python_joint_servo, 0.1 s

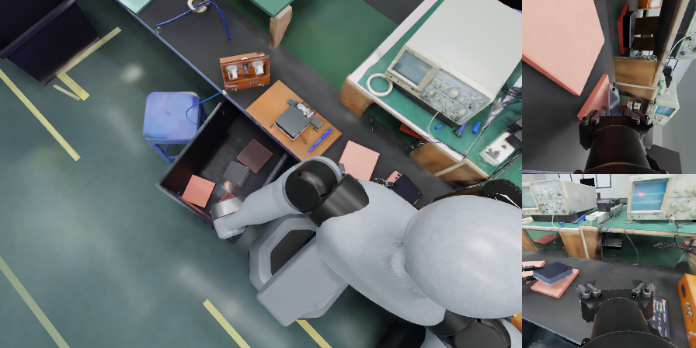R joints -116 72 70 135 24 -32 -38, 303 -322 137, 78 24 -57, 29 -96 -1, 90. L joints 96 -70 -13 -118 -102 16 -9, 332 -8 59, 71 -64 -30, 34 -7 94, 30. Camera -192 189 1114, 19 19 -96, 69 -72 0
right.servo_j([-2.021, 1.251, 1.220, 2.348, 0.411, -0.551, -0.670])
right.gripper.move(0.090)
left.servo_j([1.682, -1.226, -0.225, -2.058, -1.776, 0.282, -0.159])
left.gripper.move(0.030)

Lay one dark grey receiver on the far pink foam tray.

left.servo_j([1.680, -1.229, -0.223, -2.056, -1.772, 0.281, -0.157])
left.gripper.move(0.013)
